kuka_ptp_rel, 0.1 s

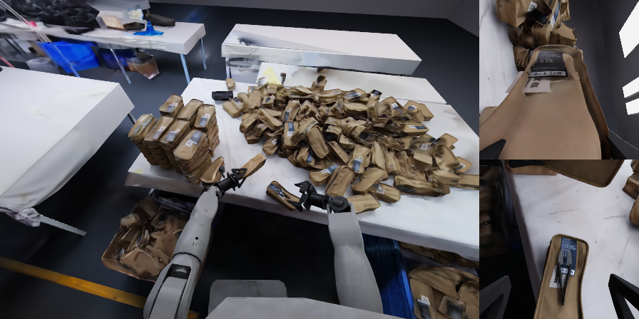R joints 7 -4 -11 91 29 1 64, 521 -201 165, 53 66 -54, 84 -52 18, 89. L joints 10 4 -8 -58 71 45 32, 634 33 163, 58 -81 -1, 1 -1 100, 61. Torso joints -135. Base. Camera 161 59 926, 60 0 -80, 1 -100 0

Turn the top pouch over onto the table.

R: PTP_REL {A1 -0.02, A2 -0.08, A3 0.76, A4 -0.27, A5 -2.36, A6 0.08, A7 -0.90}
R: GRIP(90.0)
L: GRIP(20.5)
